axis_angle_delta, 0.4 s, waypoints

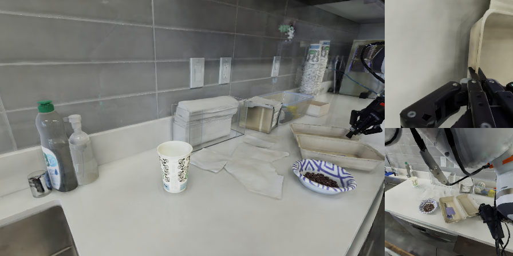R 404 -478 38, 38 39 -84, 68 50 54, 5. Camera 230 488 345, 72 -59 -36, -63 -78 2

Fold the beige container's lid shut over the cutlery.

position: -0.1 0.6 2.2; rotation: -0.76 -0.64 -0.05 11.8; gripper: 0.0
